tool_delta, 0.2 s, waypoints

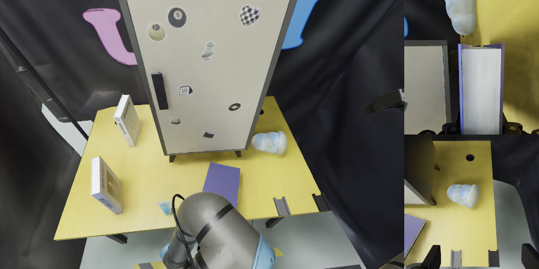R 453 343 349, -5 88 47, 99 0 11, 88. L 59 817 252, 23 22 95, -5 97 -22, 34. Camera 915, 0 79 61, 100 0 0

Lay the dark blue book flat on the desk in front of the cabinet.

L510536506508506501466
